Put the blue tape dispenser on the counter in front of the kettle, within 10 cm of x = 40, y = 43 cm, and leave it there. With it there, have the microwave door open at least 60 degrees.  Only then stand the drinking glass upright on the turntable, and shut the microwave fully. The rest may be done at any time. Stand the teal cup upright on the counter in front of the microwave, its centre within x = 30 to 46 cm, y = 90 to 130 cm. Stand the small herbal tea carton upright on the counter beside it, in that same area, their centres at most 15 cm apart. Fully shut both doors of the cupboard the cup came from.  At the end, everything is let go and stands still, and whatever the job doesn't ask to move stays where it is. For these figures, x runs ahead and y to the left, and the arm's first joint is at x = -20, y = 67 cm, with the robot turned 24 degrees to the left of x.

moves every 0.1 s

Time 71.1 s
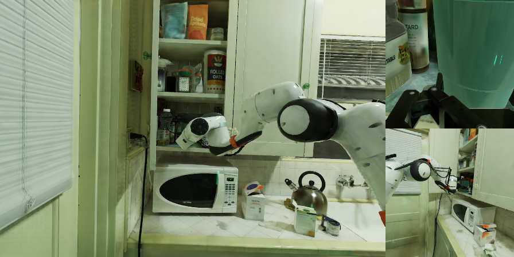C502 R500525517485521597599500515075e585499371

R505492495
R506494496
R506494496
R506494496
R505495496
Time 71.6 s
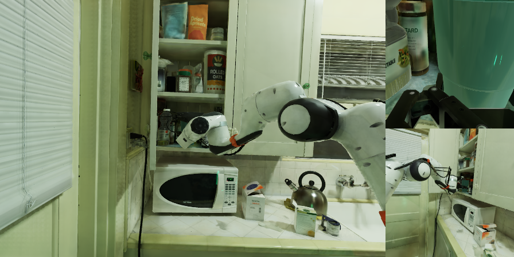C502 R501524517485520597599500515075e585499371

R504497495
R503501495
R503503496
R502503498
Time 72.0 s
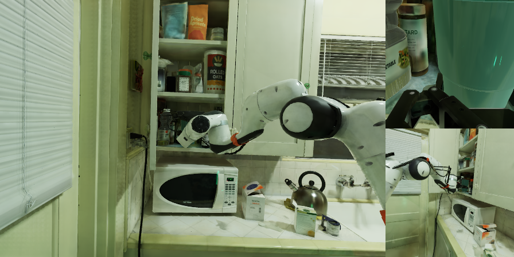C502 R501523516485521597599500515075e586497370

R502502499
hold
hold
hold
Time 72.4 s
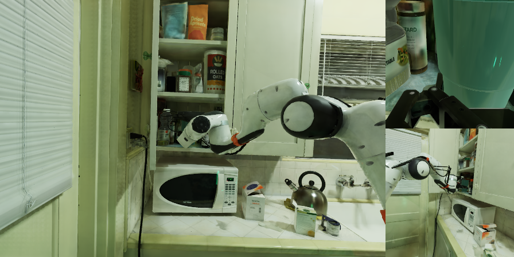C502 R502524515485521597599500515075e586497369

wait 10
R501499489
R503498477
R506498459
R508498444
R511500440
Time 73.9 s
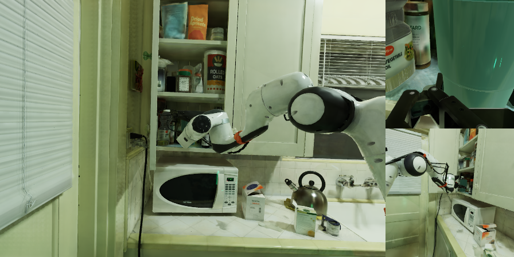C502 R502523507485521597599500515075e588492364

R513504441
R516516448500502499490
R517528455500503499490
R517546462500504499490
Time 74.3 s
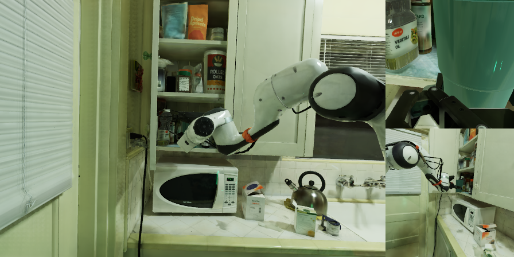C502 R504527494487521597599500513075e592485354

R516558467501505500490
R516574471501505500490
R516585473501505500490
R516592476501504500490
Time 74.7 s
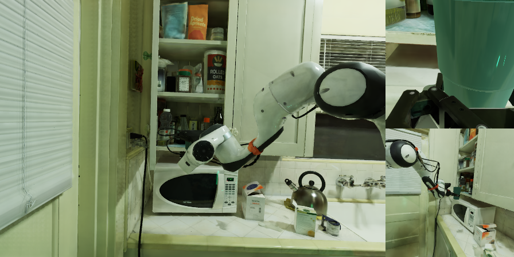C502 R510549485493522597600500507075e591485352

R514595480501504500490
R511597483502503501490
R509598485
R506598487
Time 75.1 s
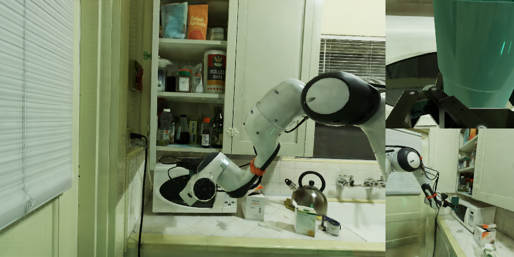C502 R515578479498522597600499503075e585489357

R505597490
R502590494
R500583497502498501490
R496570500502497501490
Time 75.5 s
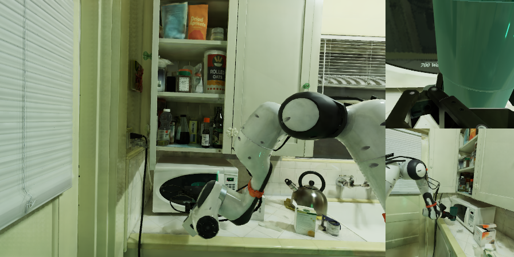C502 R519605475498522597600499502075e577498364

R493559503502497501490
R490544505502497501490
R489532507502497501490
R488520507502497501490
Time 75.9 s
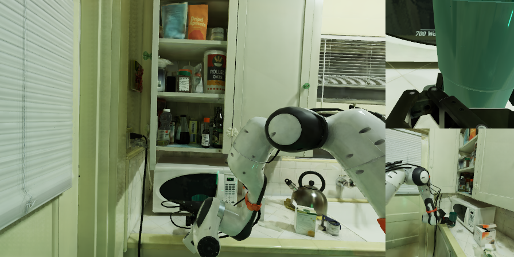C502 R520617475498522598600499502075e573505368

R489511507502497501490
R490505506
R490503505
R491503504
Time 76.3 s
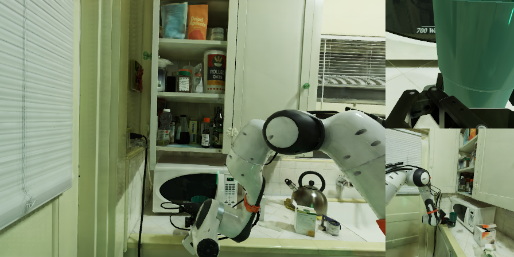C502 R519619476497522598600499503075e572507369

R492504504
R493504503
R496504503
R498503502
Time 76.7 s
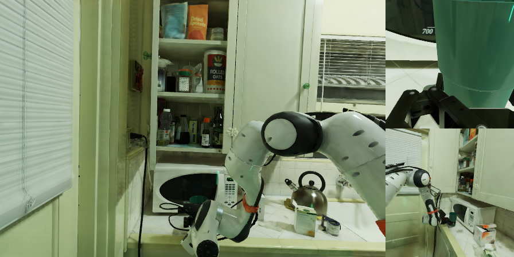C502 R517619476495520598600500505075e571508370

R500503501
R501503500
R501503499
R501503499
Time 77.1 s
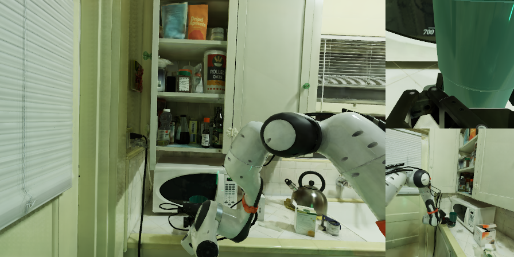C502 R517619477495520598600500505075e571508370

R501503499
R501503499
R501503499
R501503499
R501503499
R501503499
R501503499
R501503499
R501503499499501500514
R501503499499501500514
R501503499499501500514
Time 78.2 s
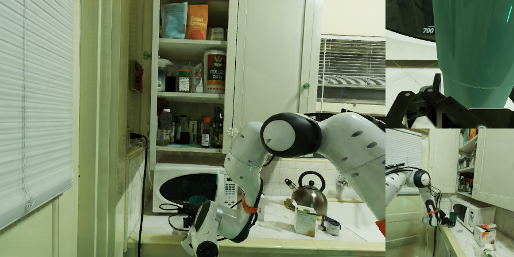C502 R517620477495520598600500505081e571508370

R501501500499501500508
R500495490
R499490479
R500488464
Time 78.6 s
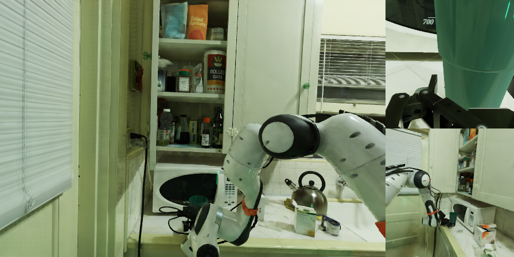C502 R517623474495522598600500505089e570509369

R503487451
R504480445502501500496
R505474444502502499500
R499461445503502498486
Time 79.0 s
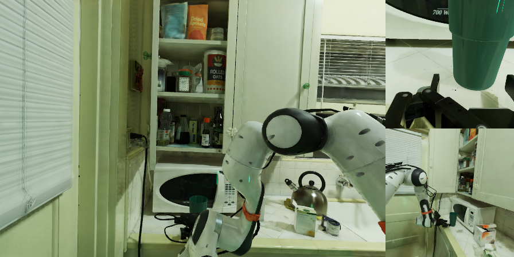C502 R515624462495522597600500505085e568506365

R493451445504503497490
R483437442505502495482
R476427438505502494491
R471420436506501493483
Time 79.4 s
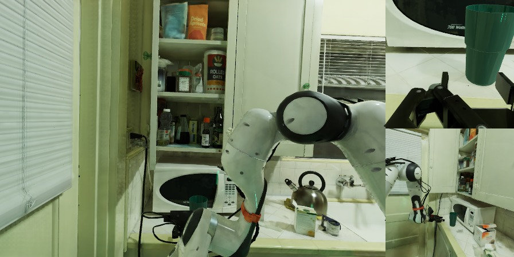C502 R506611445496520598600499504064e570498355

R469417436506501493491
R470417437506500494484
R471419438506499494491
R472420440506499495483
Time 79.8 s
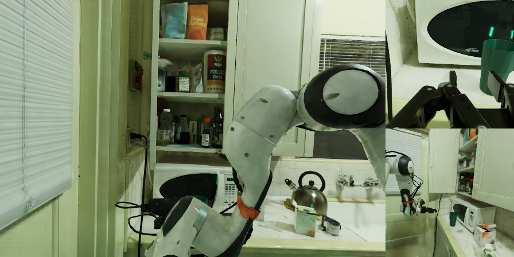C502 R492590426495516599600496506045e573490343

R472421441507499495490
R471421441506498496481
R469422441506498496489
R469423443505497497478
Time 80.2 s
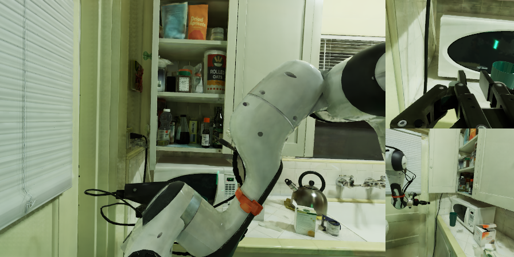C502 R480570408490511599599495510024e578486335

R469425444504497498487
R473431451502498499478
R477436458500499500488
R482444470497501500489
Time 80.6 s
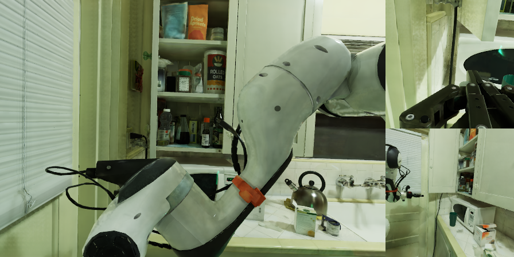C502 R469553394485509598599496515002e581483329

R486450479495503500500
R490457492492505499500
R491463500490506499500
R494472512489506499500
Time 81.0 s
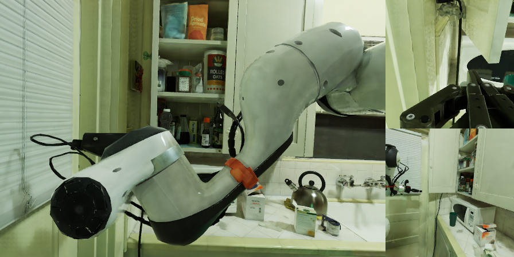C502 R463540389488517598599500512001e582482328

R494479521488505499500
R496487536491504498500
R497493548494502498500
R498497550496501497500
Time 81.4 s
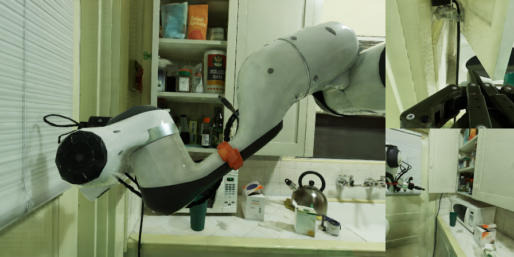C502 R462536399491524597600503508001e582483330

R499500546497501497500
R504499535499500497500
R509496525500499497500
R513494515501498497500
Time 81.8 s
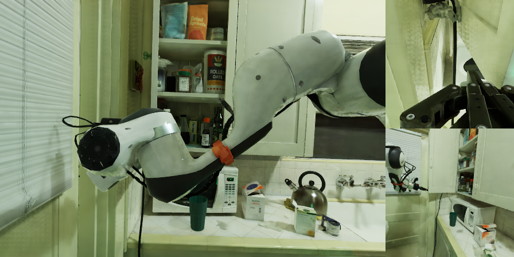C502 R463538410493527596600503506001e581483333

R517493509501498497500
R524492506501498497500
R530491505501498497500
R545490511502497497500
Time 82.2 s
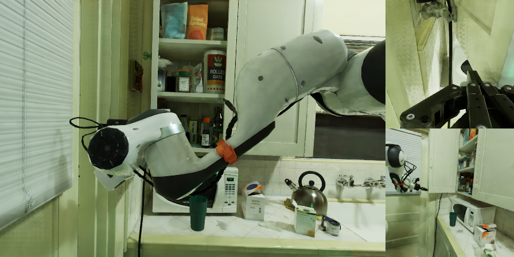C502 R467539412493527596600502506001e584482333

R558490516502497498500
R573491524502497498500
R584491529502497499500
R588491534502497499500
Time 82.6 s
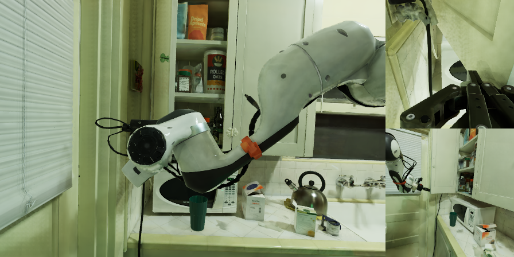C502 R479538418492527596600501508001e593478330

R588491537502497499500
R584491543502497499500
R580492547502497499500
R574493550502497499500
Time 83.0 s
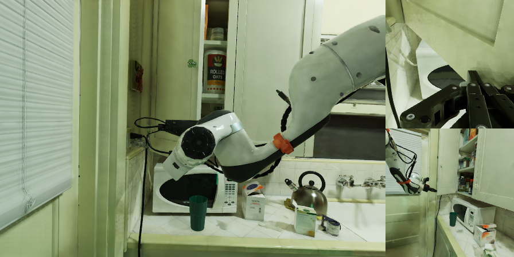C502 R503537434490527596599501511001e608475325

R569495550
R562495551
R556495553501498500500
R549495557
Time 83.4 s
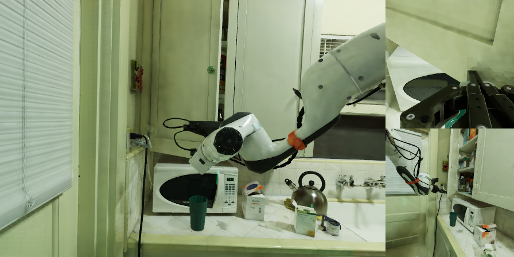C502 R520537451488527596599500512001e613475326

R544495561501497500500
R536494567501497500500
R528495573501497499500
R520497575
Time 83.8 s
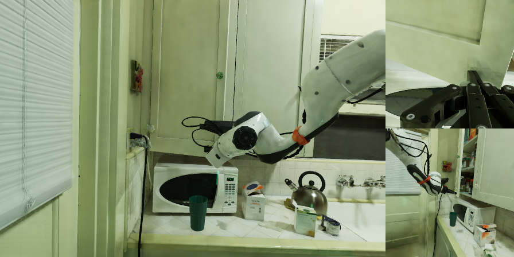C502 R533536470487526596599501514001e612475331

R513498576
R506499568501497499500
R501499561501497500500
R498498548
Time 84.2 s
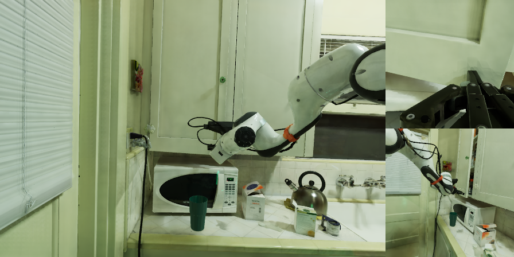C502 R537537488486526595599500514001e606478342

R497497539
R496495529
R496494523
R497494517
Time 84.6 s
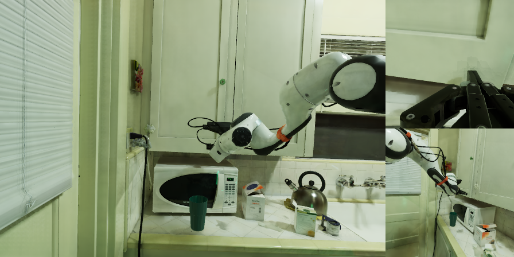C502 R537537496486526595599501515001e602480349

R499494514
R500494512
R501495511
R501495510
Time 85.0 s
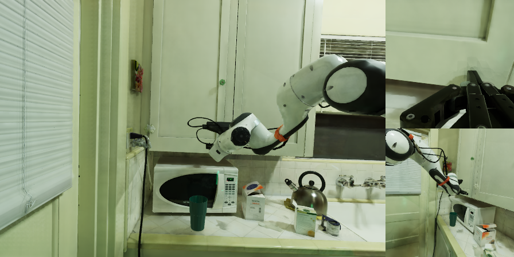C502 R536537499485526595599501515001e601481351

R501495510
R501495507
R501495506
R501494506
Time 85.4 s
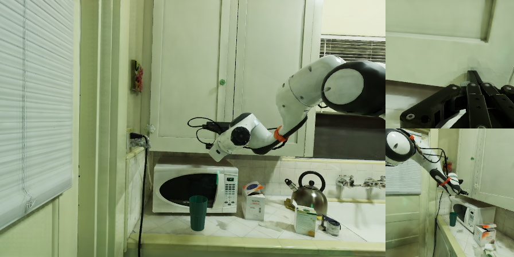C502 R536537500485527595599501515001e601482352

R501494506
R502494506
R502494506
R502494506
R502494506
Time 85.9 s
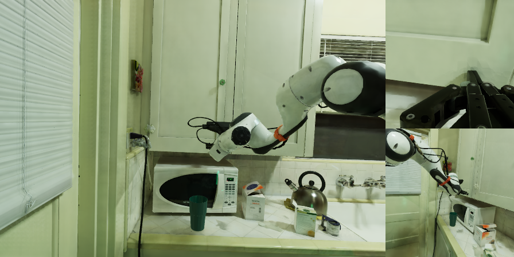C502 R536537500484527595599501516001e601482352

R502494506
R502494506
R502494506
R501495495
R501497483
R501498470
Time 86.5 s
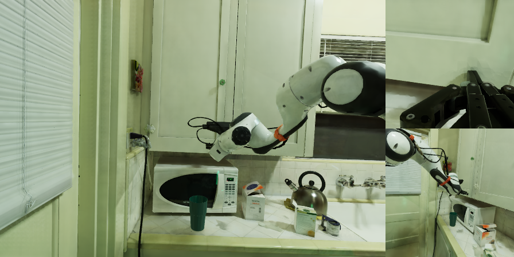C502 R536538499484527595599501517001e601482351

R500499457
R504498454501503502514
R508497455500505503500
R516499461498510508508
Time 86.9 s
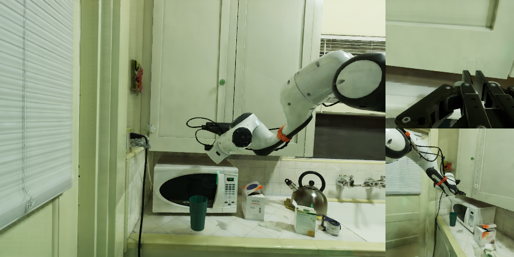C502 R534538491484527595599503516014e603479347

R524502467495515511500
R538508472492521516506
R549513475489525518510
R563519478487528520518
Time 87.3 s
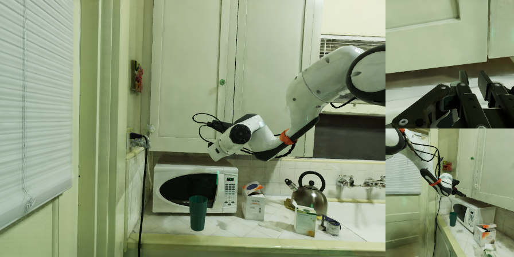C502 R542541488496534594598522497022e606478342

R574522480485530521510
R583524482483532521517
R588525482482532521509
R587526480481532520517
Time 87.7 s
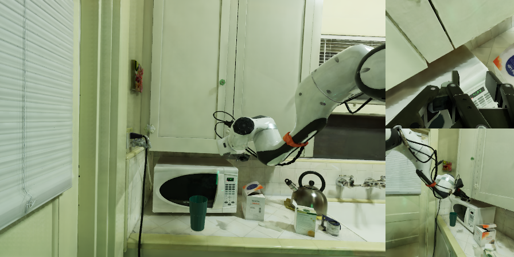C502 R564547488514549586583541463041e610477340

R586527479480532520509
R584528476478531520516
R581529475478531520509
R579529472477530520517
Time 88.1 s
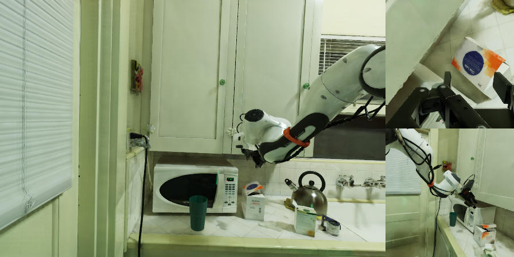C502 R589554487526569568554548431060e613476339

R576530471477529521509
R572530469476528521517
R570529470476527522509
R566531470476526523519
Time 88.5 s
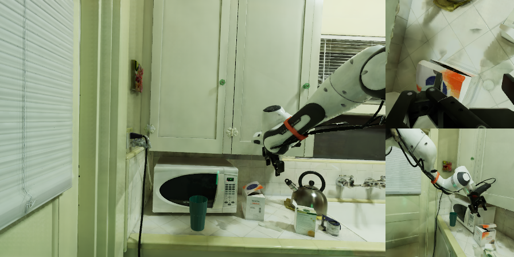C502 R613562481525587543517540410079e616476340

R563533472477526524510
R560538473478525525509
R557540475479524526500
R549543477481521526500
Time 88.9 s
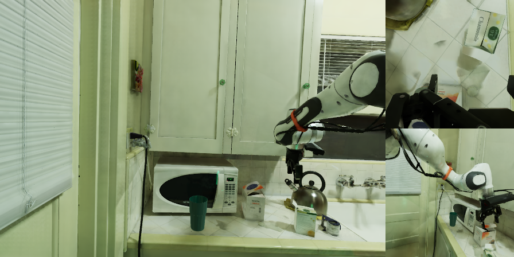C502 R634572474511597521481522404088e617478346

R541543480484518525500
R528543484488513522500
R517542488491510520500
R504535491493505516500
